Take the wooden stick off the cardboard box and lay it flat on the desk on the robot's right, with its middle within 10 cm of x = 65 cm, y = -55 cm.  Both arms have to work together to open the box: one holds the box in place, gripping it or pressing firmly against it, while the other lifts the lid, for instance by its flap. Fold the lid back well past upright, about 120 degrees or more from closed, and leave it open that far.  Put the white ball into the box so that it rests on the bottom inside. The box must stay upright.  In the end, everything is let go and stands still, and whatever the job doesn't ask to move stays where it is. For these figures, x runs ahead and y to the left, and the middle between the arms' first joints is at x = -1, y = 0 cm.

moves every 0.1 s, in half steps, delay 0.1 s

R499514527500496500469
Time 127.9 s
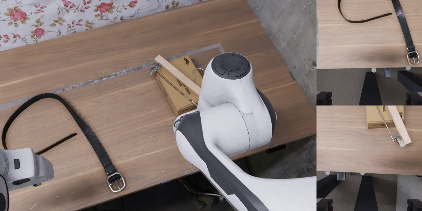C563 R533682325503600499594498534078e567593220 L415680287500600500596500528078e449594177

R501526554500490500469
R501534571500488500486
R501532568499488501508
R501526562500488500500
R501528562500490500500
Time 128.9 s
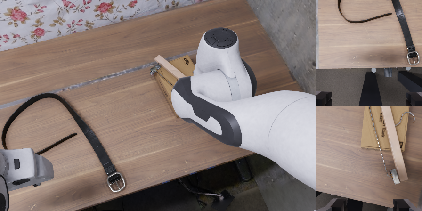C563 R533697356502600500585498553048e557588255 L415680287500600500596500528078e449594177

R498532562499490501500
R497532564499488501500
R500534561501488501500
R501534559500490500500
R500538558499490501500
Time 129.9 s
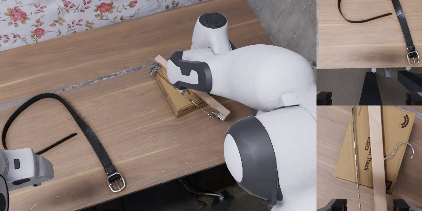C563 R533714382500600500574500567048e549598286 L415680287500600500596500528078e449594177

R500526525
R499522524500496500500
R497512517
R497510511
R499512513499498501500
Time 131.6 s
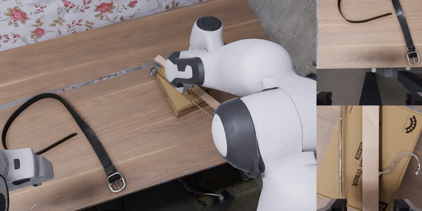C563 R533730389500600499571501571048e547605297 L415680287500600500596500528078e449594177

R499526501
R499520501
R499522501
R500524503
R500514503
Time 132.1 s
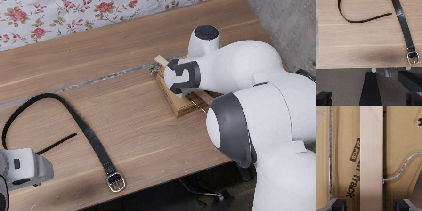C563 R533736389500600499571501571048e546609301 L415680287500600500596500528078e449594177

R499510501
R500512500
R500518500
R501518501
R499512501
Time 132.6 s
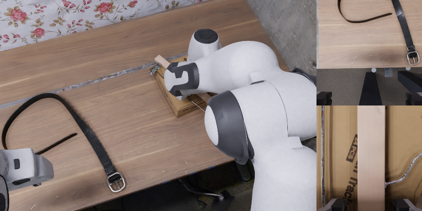C563 R533739389500600499571501571048e546611303 L415680287500600500596500528078e449594177

R499504501
hold
hold
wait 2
R500500500503500500467
R500500500503500500467
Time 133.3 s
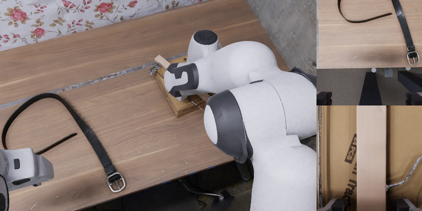C563 R533740390500600500571500571032e545611303 L415680287500600500596500528078e449594177

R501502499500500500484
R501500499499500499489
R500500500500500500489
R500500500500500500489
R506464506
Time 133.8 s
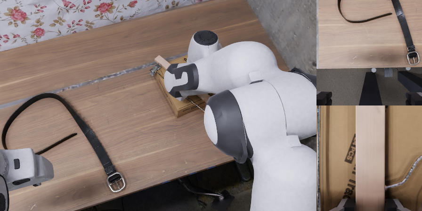C563 R533740389500600500571500571027e546611303 L415680287500600500596500528078e449594177

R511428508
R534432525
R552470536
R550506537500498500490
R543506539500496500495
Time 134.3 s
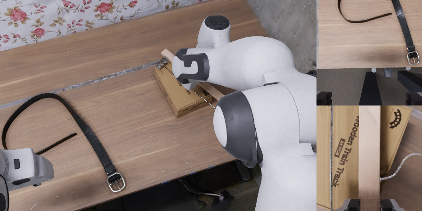C563 R543730396500600500570500571006e549608301 L415680287500600500596500528078e449594177

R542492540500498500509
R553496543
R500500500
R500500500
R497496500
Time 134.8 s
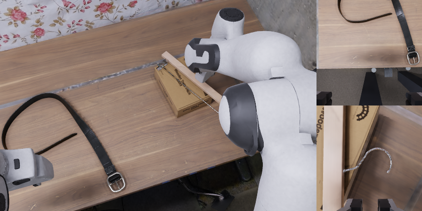C563 R547729400500600499569500572016e552611305 L415680287500600500596500528078e449594177

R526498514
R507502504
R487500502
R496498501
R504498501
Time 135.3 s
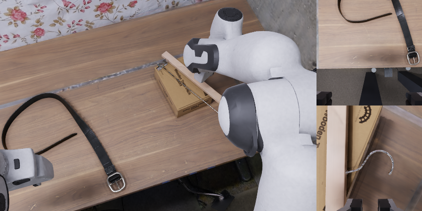C563 R550729402500600500570500572016e552611304 L415680287500600500596500528078e449594177

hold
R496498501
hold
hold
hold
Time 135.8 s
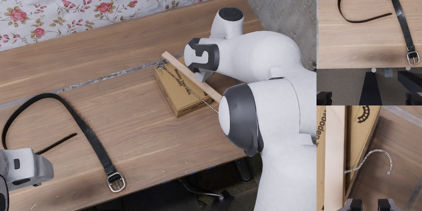C563 R550729402500600500570500572016e552611304 L415680287500600500596500528078e449594177

R483500486500502500531
R470500477500502500531
R463498472501502499518
R483498486
R491500489
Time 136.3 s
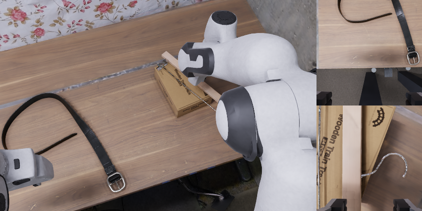C563 R544729398500600500571500571049e550609302 L415680287500600500596500528078e449594177

R491500489
R483500486
R486498489
R490500490
R490500490
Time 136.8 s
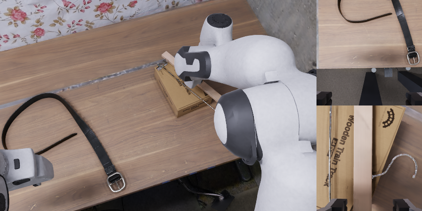C563 R541729395500600500571500570048e549608301 L415680287500600500596500528078e449594177

R488500489
R491498492
R497498497
R500500500
hold
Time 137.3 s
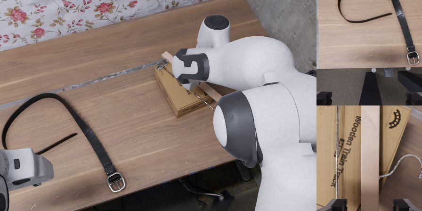C563 R539729394500600500571500571048e549608300 L415680287500600500596500528078e449594177

hold
R500520500500502500500
R499534499
R500534500
R499522501
R500514503
R499518501
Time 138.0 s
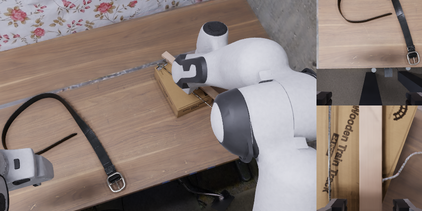C563 R540735393501600500572500570048e548610303 L415680287500600500596500528078e449594177

R499514501
R499510501
R500510503
R500516503
R500518503
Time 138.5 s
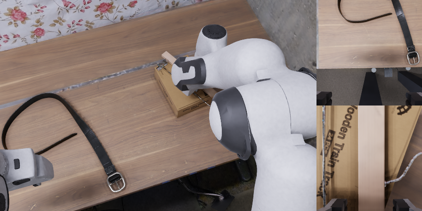C563 R540739393501600500572500570048e548612304 L415680287500600500596500528078e449594177

R499510501
hold
hold
hold
hold
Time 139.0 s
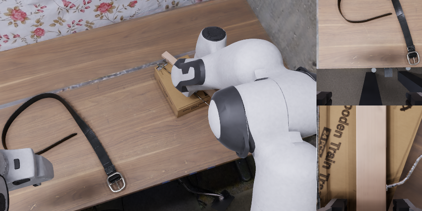C563 R540740394500600500572500570048e548613305 L415680287500600500596500528078e449594177

R500500500500500500468
R500500500500500500468
R500500500500500500484
R500500500500500500489
R500500500500500500489
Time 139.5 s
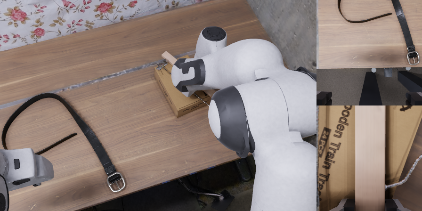C563 R539740394500600500572500570027e549612305 L415680287500600500596500528078e449594177

R500500500500500500489
R506462506
R511426508
R534432525
R553472534499498499490
R553510540
R547506540
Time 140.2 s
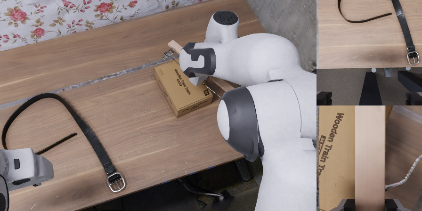C563 R549731400500600500571500570027e552610303 L415680287500600500596500528078e449594177

R545492540500498500490
R556494543
R560504544500498500490
R555502544
R550498543499498499490
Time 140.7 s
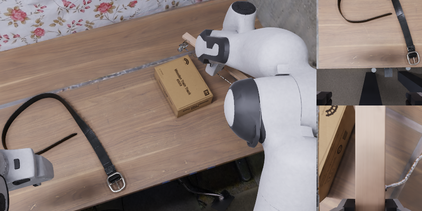C563 R563730411500600501570499571027e557617310 L415680287500600500596500528078e449594177

R553498543497496500490
R555502544
R552502544
R549512542
R546522542500498500490
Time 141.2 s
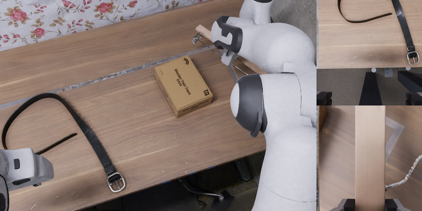C563 R577731422500600500569500573027e562626316 L415680287500600500596500528078e449594177

R533522529
R520536519
R512550514
R512550514
R509546508
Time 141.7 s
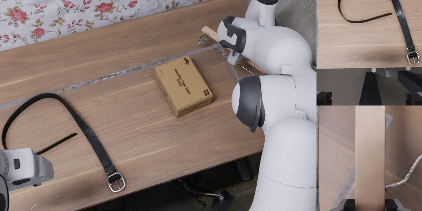C563 R583743427500600499568500573027e565636321 L415680287500600500596500528078e449594177

R500532503
R499534501
R500534503
R503524503
R500514503
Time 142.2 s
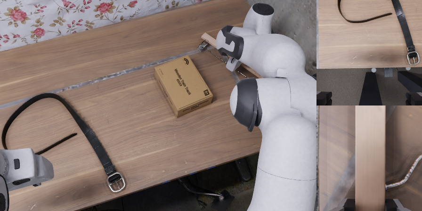C563 R583751427500600499568500573027e566643324 L415680287500600500596500528078e449594177

R500510503
R500512503
R500512503
R501512501
R501514501
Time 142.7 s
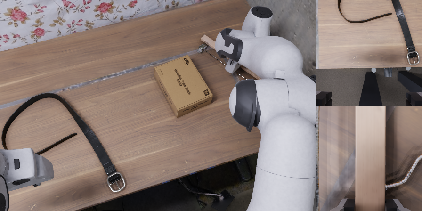C563 R583754427500600499568500573027e566645325 L415680287500600500596500528078e449594177

R500510503
R500504503
hold
hold
hold
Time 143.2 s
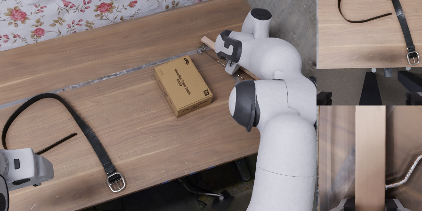C563 R584756427500600500568500573027e566646325 L415680287500600500596500528078e449594177

R500498500500500500521
R500498500500500500521
R500500500500500500516
hold
hold
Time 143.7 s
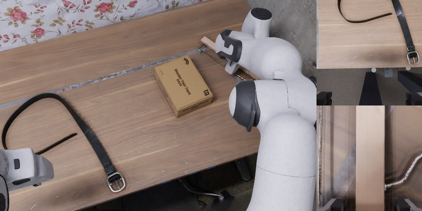C563 R583756427500600500568500573047e566646325 L415680287500600500596500528078e449594177

hold
hold
hold
R500478500 L519512521504506499460
R500456500 L539522540508514497460
R500440497 L552532553510516496460
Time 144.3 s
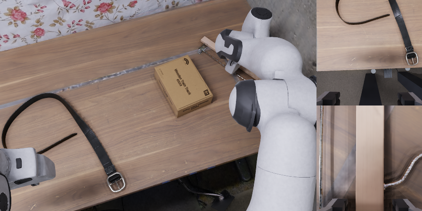C563 R584752428500600500568500573047e567644324 L419682291500600503597499522039e448593179

R499462496 L527520532506510497461
R496482493500496503500 L526516531506510497483
R491484489502494507500 L536518540508514497500
R490470487503492511500 L551530554510514496500
R496476490503496508500 L529522533506508497500
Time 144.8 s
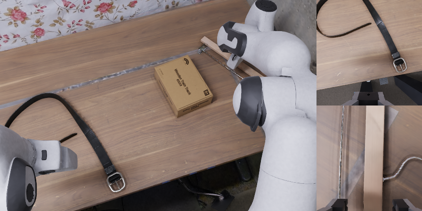C563 R582743426495600501565502576047e568638322 L429688302504599510599495510000e444590188

R491490489503494511500 L526516531507510498500
R484498485505488515500 L536516538510514498500
R483490481506486520500 L550530551510516496500
R493488485504492513500 L529522536504510496500
R488492486504494513500 L526516533506508497500
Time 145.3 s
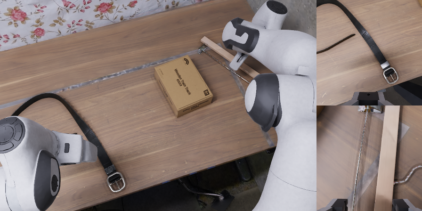C563 R580740423483598504558507581047e572632319 L438694311507599515600493499000e441588200

R480494486505490515500 L535516539508514497500
R480490481506486520500 L550530551510516496500
R494492486504492513500 L529522536506508497500
R491494486504492513500 L527516532507508498500
R481494485505488515500 L536518538508514497500
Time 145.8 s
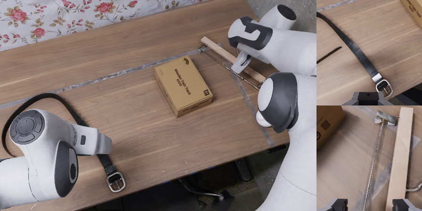C563 R576739420470595506549510586047e577629316 L446698320510597521599492488000e441588212

R480492481506488520500 L550532551510516496500
R493494485502492513500 L529524536506510497500
R491496486502492513460 L527514532506510497500
R481496485505488515460 L536514538508514497500
R481494482507488521469 L550530551510516496500
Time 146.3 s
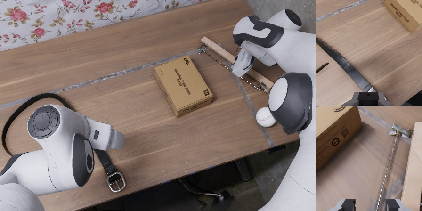C563 R571738416456590506539513591009e581628314 L456703330516595526596491474000e442589223

R493498485504494513491 L530526535506508497500
R491498486503492511500 L526516533507508496500
R480498483505488515500 L535514539508514497500
R480498481505488521500 L550530551510516496500
R496502487503492514500 L532524536507510498500
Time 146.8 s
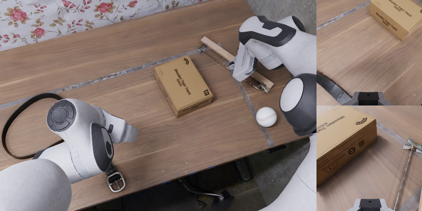C563 R568737412443582505528514595000e586628312 L467710341522593530592491462000e445593236

R491504489504492513500 L527518532507508496500
R480502486505488515500 L535520536508514497500
R480504481506488520500 L549532550510516496500
R493504487504492513500 L528526535506508497500
R490504487503492514500 L523518531506508497500
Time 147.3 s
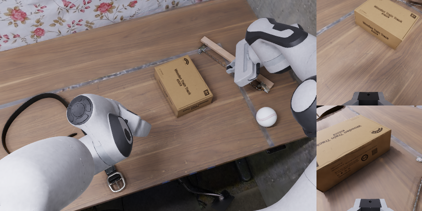C563 R565738408433574503518512598000e592630311 L476716350528590534588491453000e447599250

R481504485503488517500 L533522535508514497500
R483508483506488520500 L549540547510516496500
R494508489503494511500 L526530531507508498500
R488506489503492511500 L522524526507508498500
R481506485505488515500 L535526530510514496500
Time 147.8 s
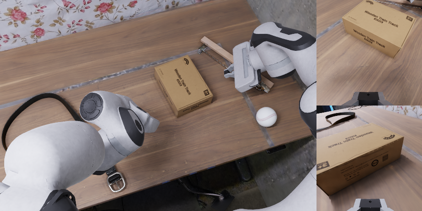C563 R561739405424565499507510599000e596634310 L483722358533587536581494442000e446607261

R481512482505486521500 L545546543511516494500
R496510490503492514500 L522534529506508497500
R491504492503494511500 L523528522506508497500
R483504486505488515500 L534532525508514497500
R481512482505488518500 L537552533510516496500
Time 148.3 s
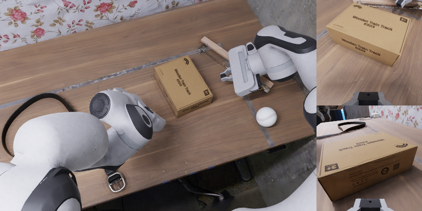C563 R557741401416553492495506600000e599639311 L493731365540583538573496432000e443617270

R496512490503494514500 L519540527507510498500
R494504492502494510500 L517520519506506497500
R489500492503492508500 L520516514506508497500
R489506492503494508500 L519528515504508499500
R494508492502494507500 L510526515504506499500
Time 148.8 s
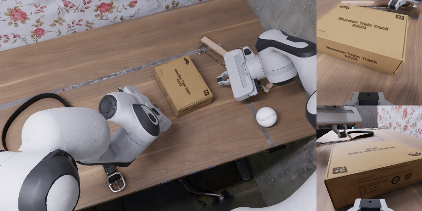C563 R555743398411545489489503599000e602643311 L498741370545581538567498426000e440627278

R498504493502496507500 L513512512
R499502496501496504500 L511510508504502499500
R496504496501496504500 L507514507503504500500
R494504494 L509512508
R496504496499498504500 L507510510501504499500
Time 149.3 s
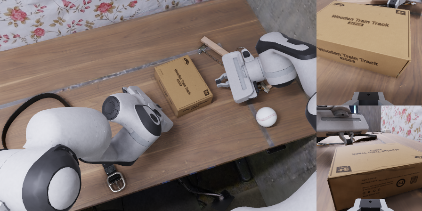C563 R554743397410541487486500599000e603646311 L500743372547579539565499424000e439632281

R497504494500496506500 L509510508
R499502496 L504510504
L503504503
hold
hold
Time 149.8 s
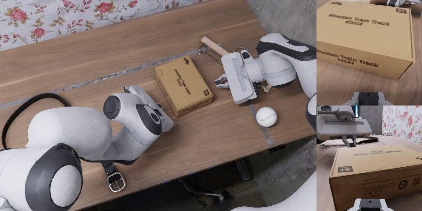C563 R554744397409539485484500599000e603647312 L501745373547579539564499423000e441635282

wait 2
R489502495 L514508508
R479504491499498499500 L529516514
R472504489 L539524518
R473502493501498499500 L537522516
R479500493 L524512515
R483500492 L519502512
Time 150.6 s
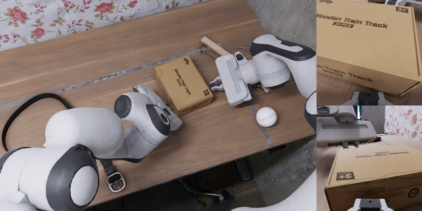C563 R548744394410539483482500598000e602646312 L509749376547579539564500423000e446639284

R481504490 L516498510
R479506491 L519498510
R483506495 L516498507
R483506495 L516498507
R484506493 L514488505
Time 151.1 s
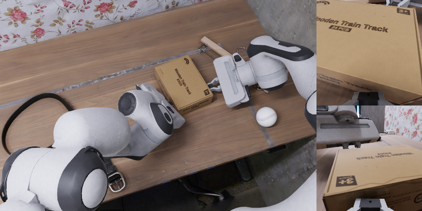C563 R547745393410540484483500599000e602644312 L511749377546580539564500423000e449639283

R484506493 L513478504
R484506493 L511460503
R484506493 L511444503
R484506493 L517436503
R484506493 L521438504
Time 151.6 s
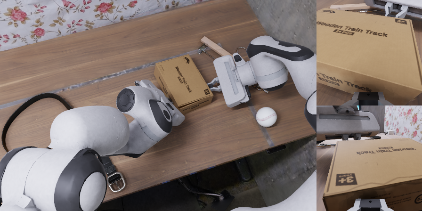C563 R547745393410540485483500599000e602644312 L510740378547579539564500423000e450634281

R483506492 L527440507
R481506493 L531440508
R481506493 L536444509
R480506492 L540448511500502500500
R480506492 L543454513
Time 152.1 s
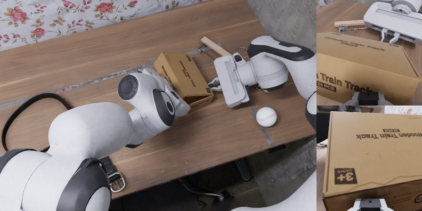C563 R547745394410540485483500599000e602644311 L515725380547579539564501423000e454625275

R480506492 L547456515497500500500
R480506492 L548460516
R480506492 L548466516
R480506492 L550472515497500500500
R480506492 L551476516
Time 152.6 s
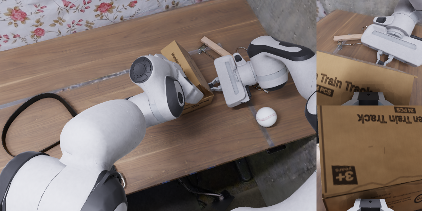C563 R547745394410540485483500599000e602644312 L524711384547580539564500423000e461623272

R480506492 L553480517497502503500
R484506493 L554488519
R484506493 L554492519
R484506493 L556496520496500501500
R486504495 L556500520
